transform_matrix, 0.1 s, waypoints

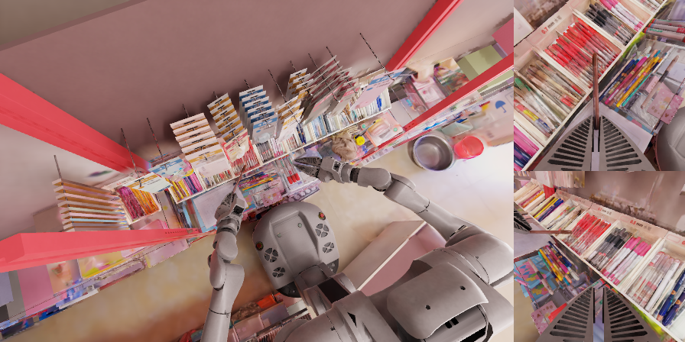R 424 -68 330, 62 55 -56, 71 -69 11, 13. L 416 247 311, 59 -26 -76, -70 -63 -33, 8. Camera 251 209 1310, 21 -10 -97, -41 -91 0
right matrix: 0.330 0.713 0.619 0.424 0.468 -0.693 0.549 -0.068 0.820 0.108 -0.562 0.330; gripper: 0.013
left matrix: 0.391 -0.703 0.593 0.416 -0.732 -0.628 -0.262 0.247 0.557 -0.332 -0.761 0.311; gripper: 0.008

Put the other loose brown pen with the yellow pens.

right matrix: 0.136 0.969 0.204 0.412 0.801 -0.229 0.553 -0.008 0.583 0.089 -0.807 0.305
left matrix: 0.608 -0.143 0.781 0.442 -0.354 -0.929 0.106 0.324 0.710 -0.341 -0.615 0.324; gripper: 0.000
